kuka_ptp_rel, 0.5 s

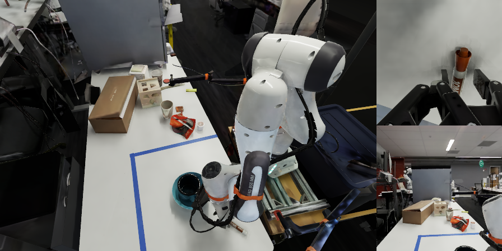R joints 12 19 24 -156 49 164 -150, 253 228 21, -25 24 -94, -69 -72 0, 36. Camera 469 434 899, -11 -66 -74, -99 17 0

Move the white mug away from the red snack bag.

PTP_REL {A1 -0.50, A2 -13.01, A3 -3.71, A4 -5.40, A5 -6.77, A6 -6.57, A7 7.49}
GRIP(36.2)
